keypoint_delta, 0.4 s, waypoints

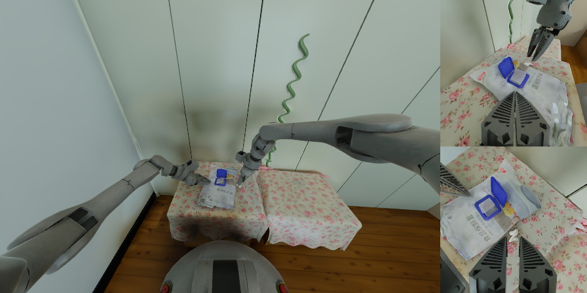R 137 607 531, -17 97 18, 73 0 68, 33. L -67 615 534, 70 66 27, 36 0 -93, 0. Base. Camera 655, 0 54 84, 100 -1 0

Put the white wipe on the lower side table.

R494517507496500497503500503 L500500500500500500500500500
